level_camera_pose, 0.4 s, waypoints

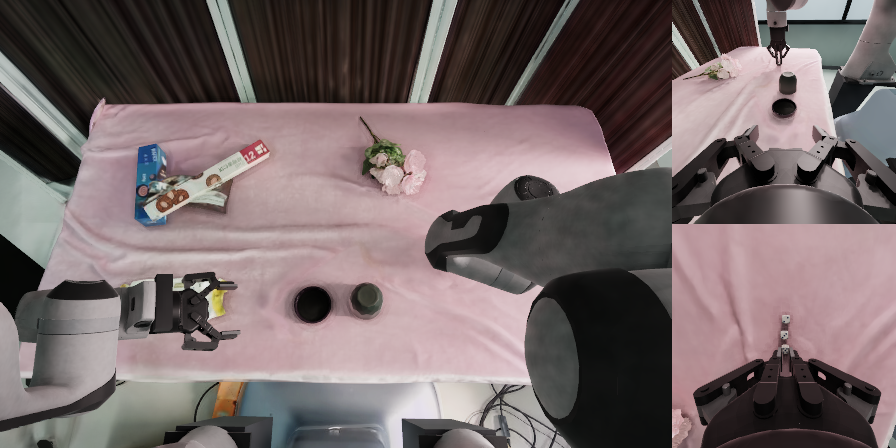R 290 830 271, -1 100 -1, 4 -1 -100, 9. L -216 752 149, 82 55 14, 16 0 -99, 85. Camera 855, -2 91 41, 100 2 0
R573708318499600499504499400009 L446688287582555514516500401085

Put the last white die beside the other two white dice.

R573708318499600500503500400000 L446689287583555513516500401085
